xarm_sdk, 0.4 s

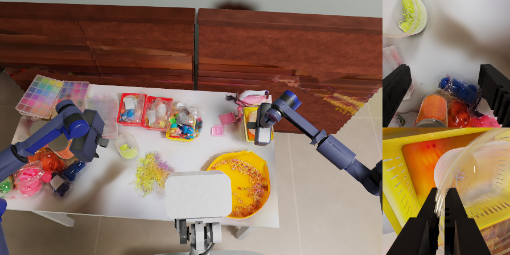R 618 -283 78, 28 -6 -96, 94 -17 29, 3. L 510 330 202, -1 -4 -100, -98 22 0, 50. Camera 79 13 1216, 44 -1 -90, -4 -100 0
right.set_servo_cartesian([618.0, -282.5, 77.7, 163.2, 0.4, 79.9])
right.set_gripper_position(31)
left.set_servo_cartesian([509.7, 330.1, 201.7, 179.9, -2.3, -102.8])
left.set_gripper_position(514)

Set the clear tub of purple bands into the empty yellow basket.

right.set_servo_cartesian([619.3, -282.2, 76.1, 163.3, 0.5, 79.7])
right.set_gripper_position(0)
left.set_servo_cartesian([509.7, 330.1, 201.8, 179.9, -2.3, -102.8])
left.set_gripper_position(518)
